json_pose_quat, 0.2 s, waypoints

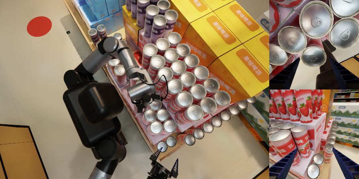R 245 -401 226, 88 40 -24, 42 -91 0, 103. L 257 -53 236, 6 -4 -100, -55 -83 0, 90. Camera 132 -195 1145, 14 25 -96, 87 -50 0
{"right": {"position": [0.245, -0.401, 0.226], "rotation": [0.131, -0.770, -0.168, -0.601], "gripper": 0.103}, "left": {"position": [0.257, -0.053, 0.236], "rotation": [0.011, 0.957, -0.289, 0.033], "gripper": 0.090}}

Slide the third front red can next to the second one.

{"left": {"position": [0.256, -0.054, 0.228], "rotation": [0.011, 0.956, -0.290, 0.032], "gripper": 0.091}}
